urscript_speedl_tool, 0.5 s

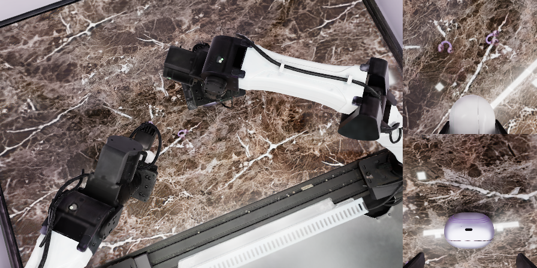R 28 702 234, -2 99 16, 96 -2 27, 89. L -127 656 52, 14 91 38, 92 1 -38, 40. Camera 766, 0 98 18, 100 0 0

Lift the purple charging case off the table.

speedl(in_tool([-0.001, -0.003, 0.045, -0.01, 0.12, -0.02]), a=5) # right
rq_move(13) # right
speedl(in_tool([0.003, 0.000, 0.003, 0.00, 0.00, -0.01]), a=5) # left
rq_move(159) # left
